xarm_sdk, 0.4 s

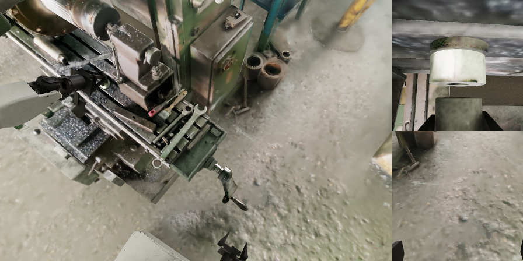R 440 -264 -367, 93 -3 -37, -3 -100 2, 89. L 657 539 61, 80 -3 -61, 3 100 -1, 33. Base. Camera 383 -69 820, 33 20 -92, 52 -86 0
right.set_servo_cartesian([440.3, -264.1, -367.5, 176.9, -68.3, 1.5])
right.set_gripper_position(840)
left.set_servo_cartesian([656.7, 539.1, 60.5, -179.4, 52.7, 178.6])
left.set_gripper_position(309)
base.move(0.0, 0.0, 0.0)

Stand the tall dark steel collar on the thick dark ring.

right.set_servo_cartesian([440.3, -264.3, -367.6, 176.8, -68.3, 1.4])
left.set_servo_cartesian([655.4, 539.0, 55.0, -179.4, 52.3, 178.5])
left.set_gripper_position(0)
base.move(0.0, 0.1, 0.0)
